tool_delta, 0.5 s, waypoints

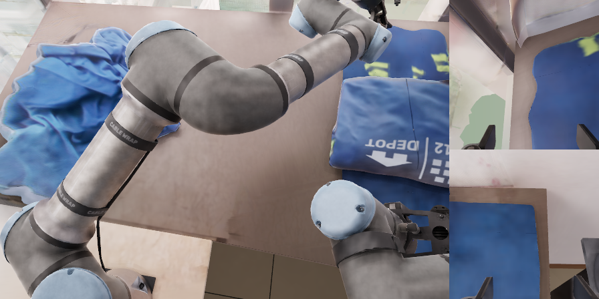R 301 647 74, 61 79 -9, -15 -1 -99, 81. L 397 655 707, 68 70 21, -14 40 -91, 83. Camera 757, -8 90 43, 100 8 0

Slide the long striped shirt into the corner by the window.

R509500489500500500506 L508500485500500500504
